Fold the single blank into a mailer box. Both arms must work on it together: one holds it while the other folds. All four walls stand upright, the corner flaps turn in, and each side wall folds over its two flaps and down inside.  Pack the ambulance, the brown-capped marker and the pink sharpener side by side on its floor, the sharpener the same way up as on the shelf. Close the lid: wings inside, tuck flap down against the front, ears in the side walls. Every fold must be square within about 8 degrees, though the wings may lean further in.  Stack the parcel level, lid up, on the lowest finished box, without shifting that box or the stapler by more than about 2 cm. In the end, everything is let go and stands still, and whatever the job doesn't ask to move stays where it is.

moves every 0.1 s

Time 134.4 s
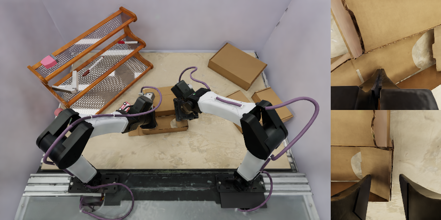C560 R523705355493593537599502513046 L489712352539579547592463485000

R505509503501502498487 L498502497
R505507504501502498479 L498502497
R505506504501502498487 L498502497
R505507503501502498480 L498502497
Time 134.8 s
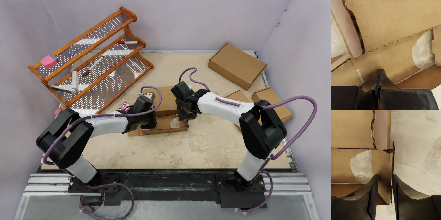C560 R523706355493592538599502514022 L489712352539579547592463485000

R506508503501502497488 L498502497
R505508502500502498480 L498502497
R501507502500502499487 L498502497
R500506502500502500493 L498502497
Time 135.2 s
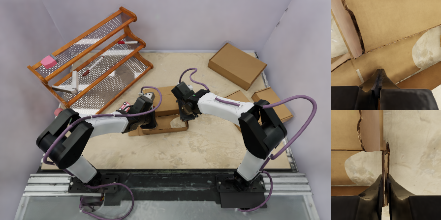C560 R525707355496592539599499513008 L489712352539579547592463485000

R499506502500502501494 L498502497
R498506501500502501494 L498502497
R498506501 L498502497
R498506501 L498502497
R498506501 L498502497
R498506501 L498502497
R498506501 L498502497
R498506501 L498502497
R498506501 L498502497
R498506501 L498502497
R498506501 L498502497
R498506501 L499491498
R498506501 L499481499499502501500
R498506501 L500471499499503501500
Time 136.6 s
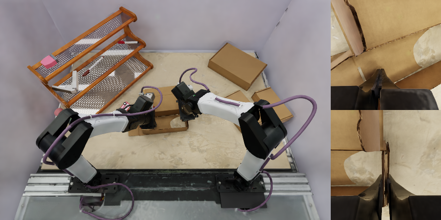C560 R525707355496592539599499513008 L488713350537582544593466485000

R498506501 L502461502501503499500
R498506501 L505443507504502496500
R498506501 L508425513508501493500
R498506501 L512431518510500491514
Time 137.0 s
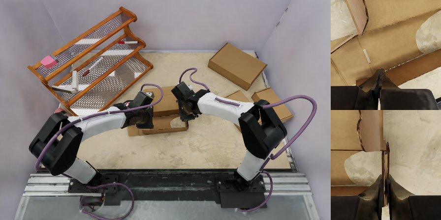C560 R525707355496592539599499513008 L485704347533587538594471485000

R498506501 L510445517513506492509
R498506501 L507464513515512495508
R499506501 L505473511517518498504
R499506500 L507471512520521498507
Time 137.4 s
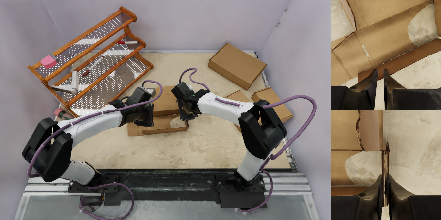C560 R525707356496592539599499513008 L484699346534586538593473476010

R499506500 L507471513522523497514
R499506500 L506473514522524497509
R499506500 L506474514523524497514
R499506500 L508473516524525497508
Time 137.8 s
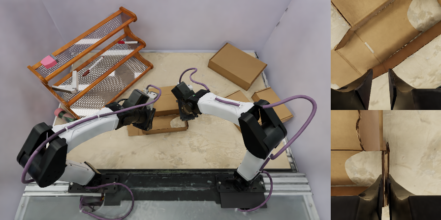C560 R525707356496592539599499513008 L481699343538585536585483451028

R499506500 L508472518525525496514
R499506500 L509471520525525495508
R499506500 L509472520525525495514
R499506500 L510472520526525494509
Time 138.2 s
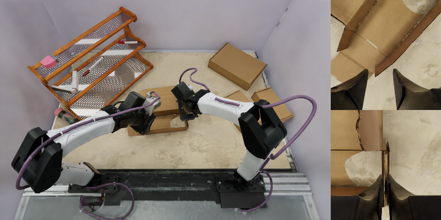C560 R525707356496592539599499513008 L478700341541584534571493430044

R499506500 L510472519526525494514
R499506500 L510471519526525494509
R499506500 L511470520526525494514
R499506500 L511470521526525494509
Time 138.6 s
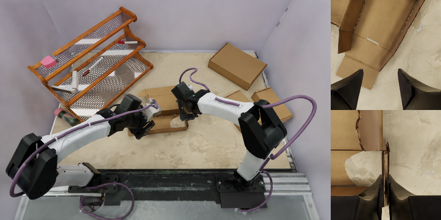C560 R525707356496592539599499513008 L476700340546583532553504415060

R499506500 L511472519526526495514
R499506500 L510472519526526495508
R500506500 L510472518526526495514
R500506500 L510473518525525495509
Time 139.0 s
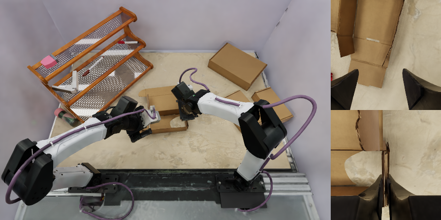C560 R525707356496592539599499513008 L474700339550581530530516406076

R500506499 L512473518521519493506
R499506499 L511474517521519494508
R500506500 L510475515521520494508
R500506499 L510476514519516494506
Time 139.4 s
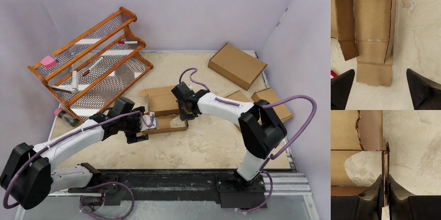C560 R525707356496592539599499513008 L473699340553580528515525404086

R499506500 L511476515516511493500
R500506499 L513476516513506492500
R500506499 L513477516511503491500
R500506499 L513477515510502490500
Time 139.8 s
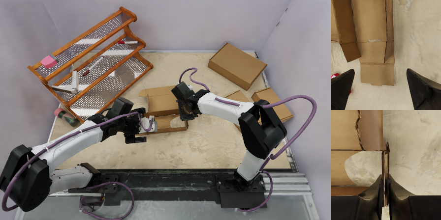C560 R525707356496592539599499513008 L472699340554580528505530405087

R500506499 L513477515509501490500
R500506499 L513478515509501491500
R500506499 L512482514508501492500
R500506499 L510485513507500494500
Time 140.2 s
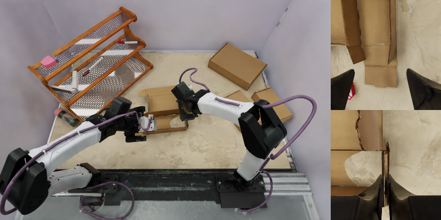C560 R525707356496592539599499513008 L474696341558576530506533406087

R500506499 L508489511506500495500
R500506499 L505491509504499497500
R500506499 L503494506503499498500
R500506499 L501497503
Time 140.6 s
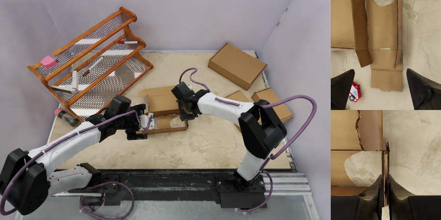C560 R525707356496592539599499513008 L476693343561572533507536407087

R500506499 L500499502
R499506499
R500506499
R500506499
R500506499 L502513501499497501500
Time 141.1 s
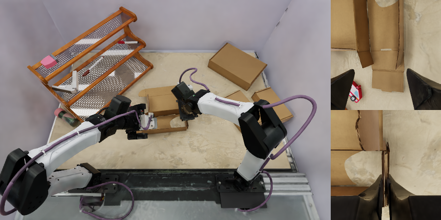C560 R525707356496592539599499513008 L476693343561572533507537407087

R500506500 L506526503499495501500
R500506499 L506536502499495501500
R500506499 L504543499498496502500
R500506499 L501529507
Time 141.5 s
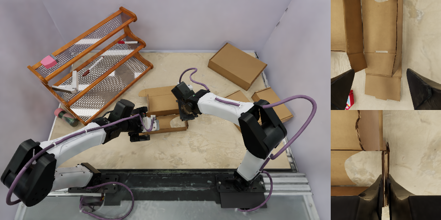C560 R525707356496592539599499513008 L477702344559573534510535407087

R500506499 L500513518
R500506499 L499503525
R500506499 L498499528
R500506499 L501496527
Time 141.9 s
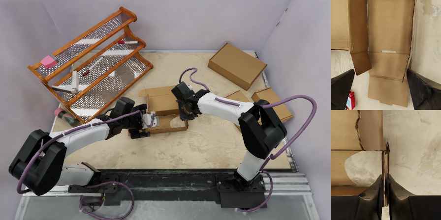C560 R525707356496592539599499513008 L476704350558573536514535407087

R500506499 L503498524500503499500
R500506499 L503503513492504498500
R500506499 L503507506485504498500
R500506499 L502511497478504497500
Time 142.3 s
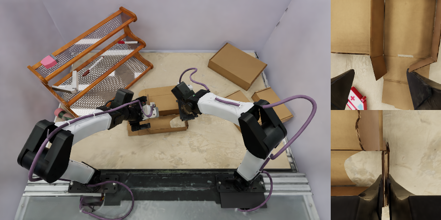C560 R525707356496592539599499513008 L476703358560573534515532406087

R500506499 L502515489474504498500
R500506499 L500518483471504498500
R500506499 L500519480470504498500
R500506499 L500515474476503498500
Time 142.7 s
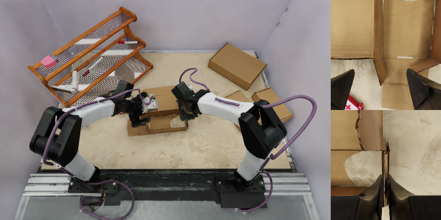C560 R525707356496592539599499513008 L476706359562576519515512402087

R500506499 L501512469482503499500
R500506499 L502508465488503500500
R500506499 L502507468490502500500
R500506499 L502506469492502500500
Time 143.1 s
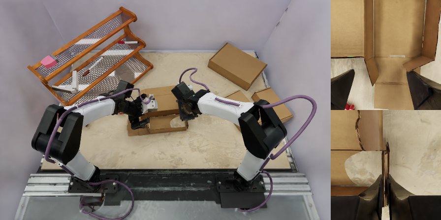C560 R525707356496592539599499513008 L476707356562577513514505401087

R500506499 L502504474493502500500
R500506499 L501504478493502500500
R500506499 L501504482494502500471
R500506499 L501505482494502500471
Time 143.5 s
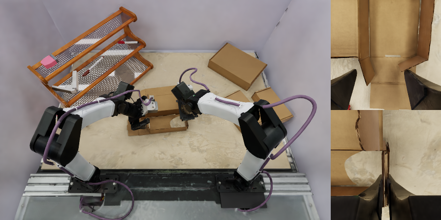C560 R525707356496592539599499513008 L477707354563577513514505401079

R500506499 L501505482494502500480
R500506499 L501505482494502500500
R500506499 L501504484494502500500
R500506499 L500502488496501500500
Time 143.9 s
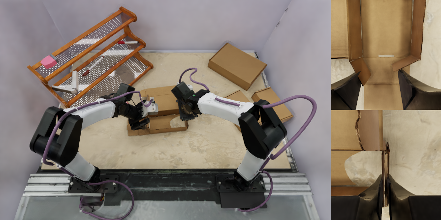C560 R525707356496592539599499513008 L477708351563577509513501401058

R500506499 L500501494
R500506499 L499500497499500500480
R500506499 L500500499499500500480
R500506499 L500500500500500500485
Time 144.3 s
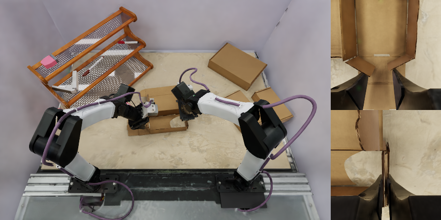C560 R525707356496592539599499513008 L477708349563577507513499401039

R500506499
R500506499 L500500502
R500506499 L500500502
R500506499 L500500502
R500506499 L500500502
R500506499 L500500502
R500506499 L503500502
R500506499 L506500503
R500506499 L506500503
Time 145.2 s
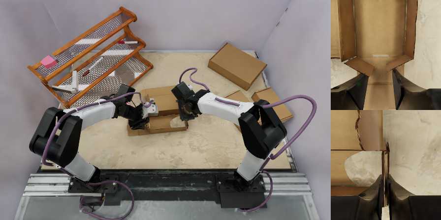C560 R525707356496592539599499513008 L477708349563577506512498401038

R500506499 L508500504
R500506499 L509500506
R500506499 L508500507
R500506499 L505500508
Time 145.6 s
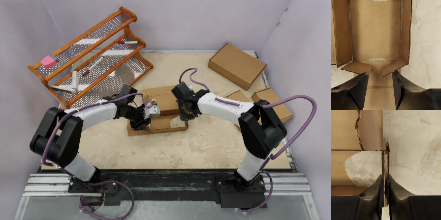C560 R525707356496592539599499513008 L479708348563577505512497401038

R500506499 L503500510
R500506499 L502500510
R500506499 L502500510
R500506499 L502500510
R500506499 L502500509
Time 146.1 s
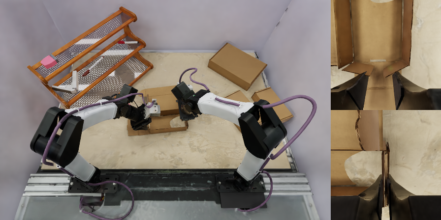C560 R525707356496592539599499513008 L479708348564577506512497401038

R500506499 L501500508
R500506499 L500500505
R500506499 L499501502
R500506499 L499501501
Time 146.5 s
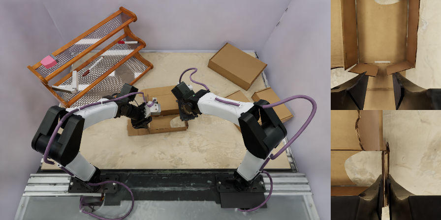C560 R525707356496592539599499513008 L480708350563577508513499401038

R500506499
R500506499
R500506499
R500506499
R500506499
R500506499 L502500499
R500506499 L504500500
R500506499 L504500500
R500506499 L504500500
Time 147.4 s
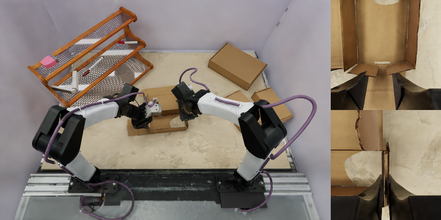C560 R525707356495592540599499513008 L480708350563577507513499401038

R500506499 L503499500
R500506499 L502499500
R500506499 L494490499
R500506499 L485481498500501500500
R500506499 L481475497500496501500
